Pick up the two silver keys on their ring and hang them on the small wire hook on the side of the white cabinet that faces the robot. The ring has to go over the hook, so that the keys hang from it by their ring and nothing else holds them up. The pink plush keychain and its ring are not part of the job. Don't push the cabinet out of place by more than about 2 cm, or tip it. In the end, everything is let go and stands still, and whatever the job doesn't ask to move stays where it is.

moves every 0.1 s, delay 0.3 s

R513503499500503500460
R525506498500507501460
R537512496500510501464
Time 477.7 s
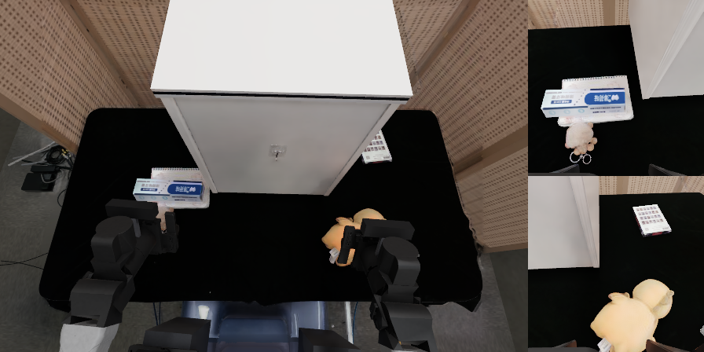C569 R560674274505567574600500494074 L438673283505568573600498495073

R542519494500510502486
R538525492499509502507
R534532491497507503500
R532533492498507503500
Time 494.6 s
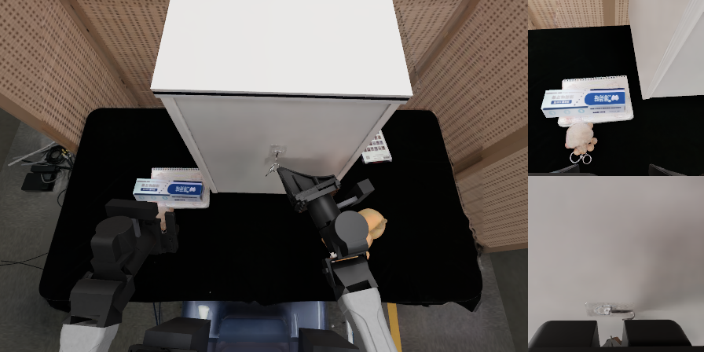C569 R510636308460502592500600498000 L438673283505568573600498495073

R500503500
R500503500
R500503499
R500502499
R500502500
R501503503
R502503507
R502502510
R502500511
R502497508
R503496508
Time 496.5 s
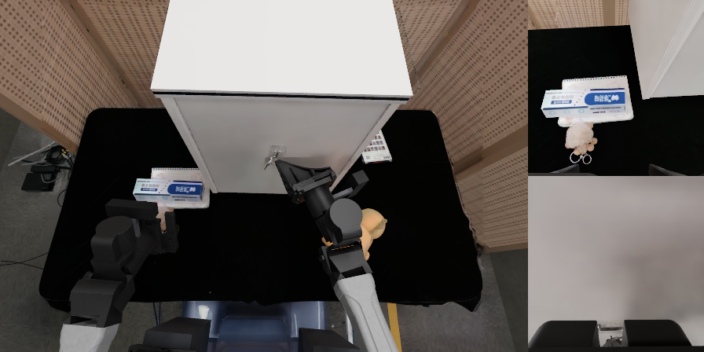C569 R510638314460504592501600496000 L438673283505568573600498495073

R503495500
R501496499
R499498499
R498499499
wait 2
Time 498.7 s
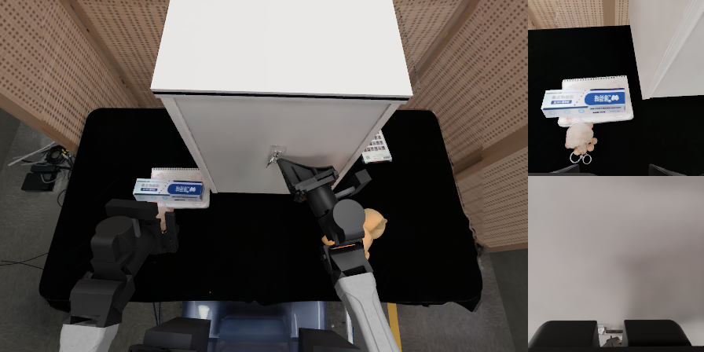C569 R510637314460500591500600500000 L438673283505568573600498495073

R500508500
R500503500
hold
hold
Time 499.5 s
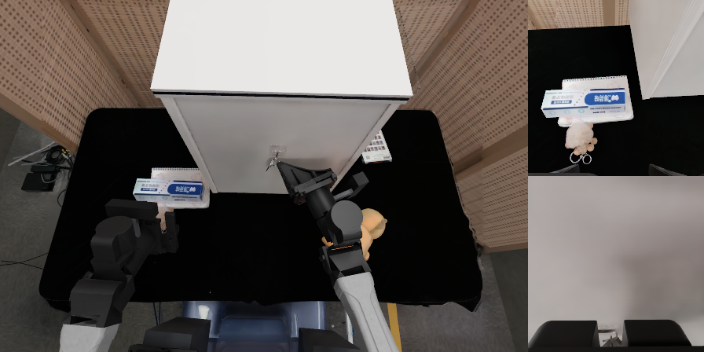C569 R510641314460502591500600498012 L438673283505568573600498495073

R505498489500500500520
R508496481500500500521
R513489471501501501510
R514476465504501501500
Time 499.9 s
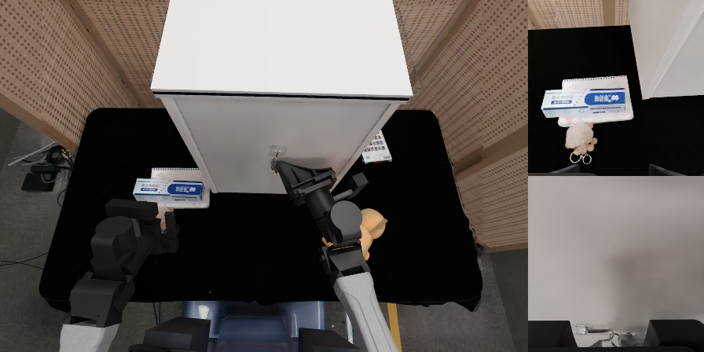C569 R510643313459504591501600496030 L438673283505568573600498495073

R513469465505500501500
R509473474504499501500
R507483479
R506492483
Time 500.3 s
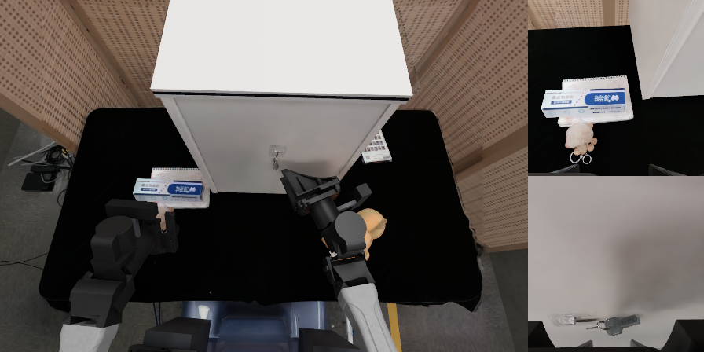C569 R514642305460502592500600498039 L438673283505568573600498495073

R505495483
R505492482
R505491482
R505491482
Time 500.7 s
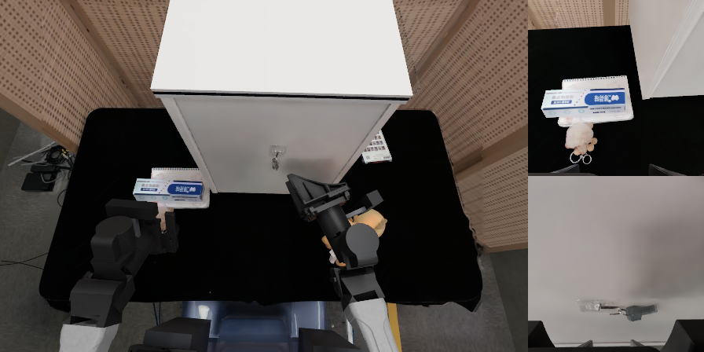C569 R516639302460501591500600499039 L438673283505568573600498495073

R506492483
R505493484
R504495487
R503496489
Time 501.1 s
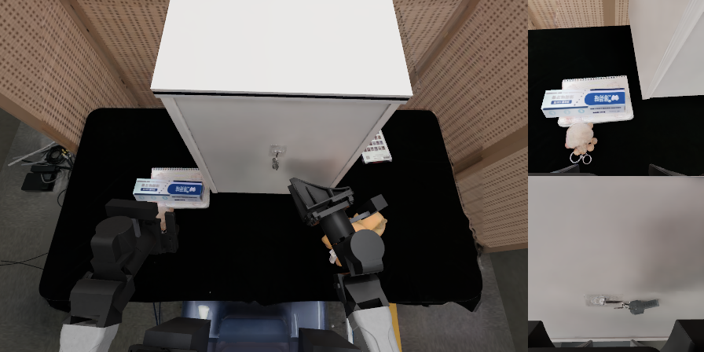C569 R517638300459501591500600499039 L438673283505568573600498495073

R502498491
R502498491
R502498491
R502497491
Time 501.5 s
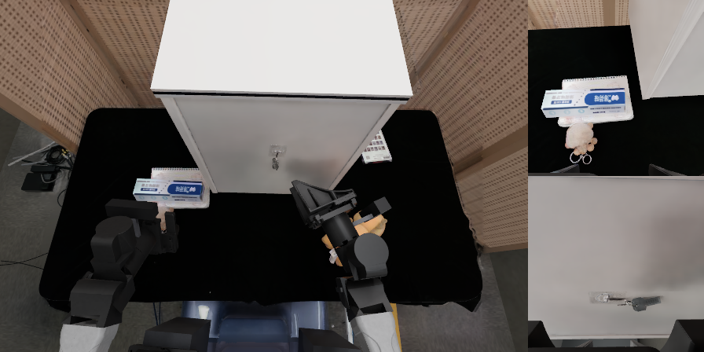C569 R517637299459501591500600499039 L438673283505568573600498495073

R502497493
R501497495
hold
hold
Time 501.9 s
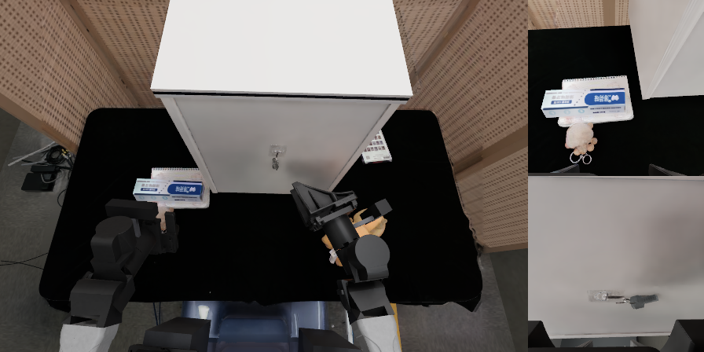C569 R518636297459502591500600498039 L438673283505568573600498495073

hold
hold
hold
hold
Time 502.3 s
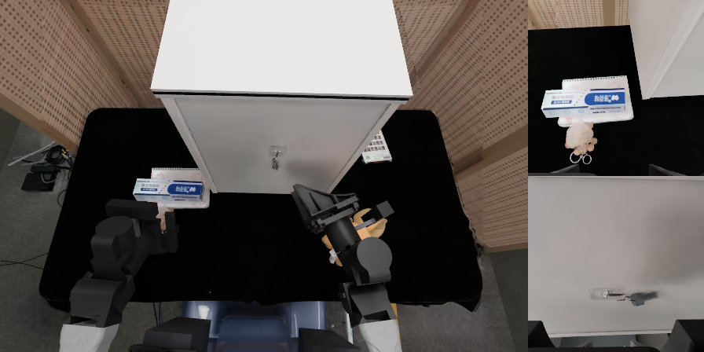C569 R518636296459503591500600497039 L438673283505568573600498495073

hold
hold
hold
hold
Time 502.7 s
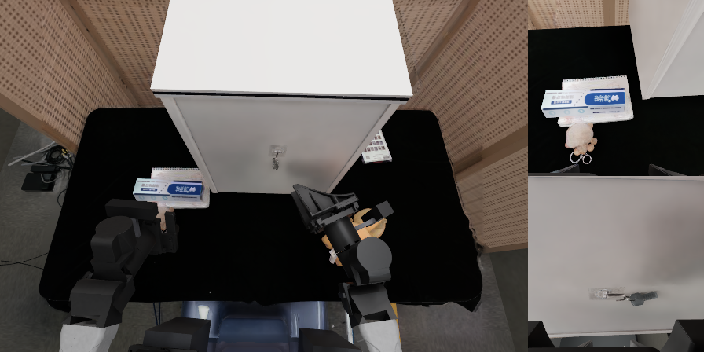C569 R518636296459503591500600497039 L438673283505568573600498495073

hold
hold
hold
hold
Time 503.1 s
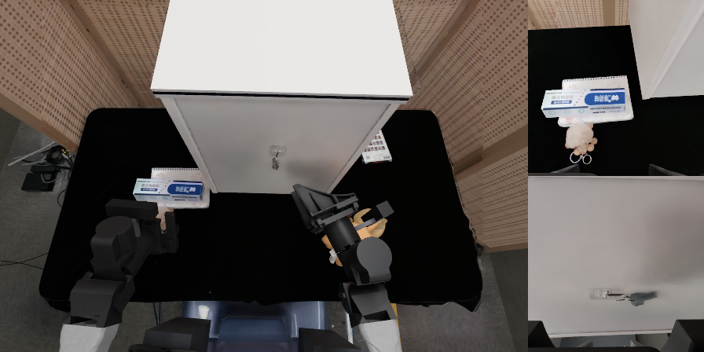C569 R518636296459503591500600497039 L438673283505568573600498495073

hold
hold
hold
hold
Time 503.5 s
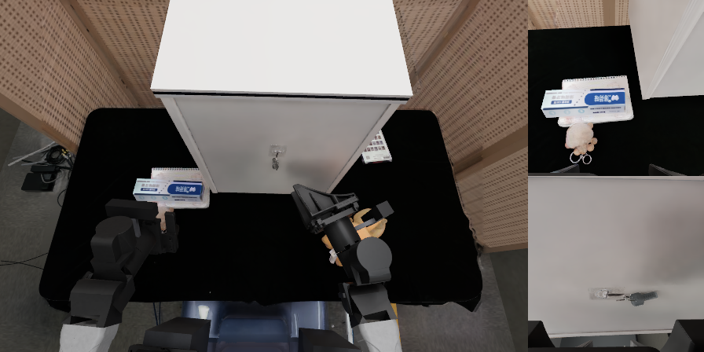C569 R518636296459503591500600497039 L438673283505568573600498495073

done
